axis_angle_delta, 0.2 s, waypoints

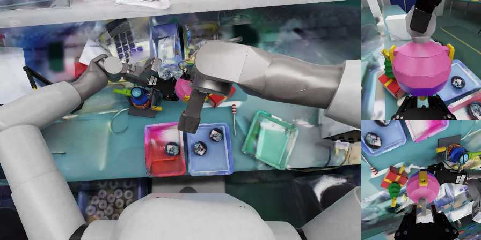R 416 -17 313, 39 11 -91, 25 94 22, 33. L 425 17 177, -24 -90 -36, -97 26 0, 20. Camera 138 3 855, 27 4 -96, 1 -100 -4

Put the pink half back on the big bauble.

right position: 0.0 -1.0 2.0; rotation: 0.30 0.95 0.12 0.7; gripper: 3.4
left position: 0.0 0.0 0.1; rotation: -0.54 0.50 0.68 0.1; gripper: 0.0
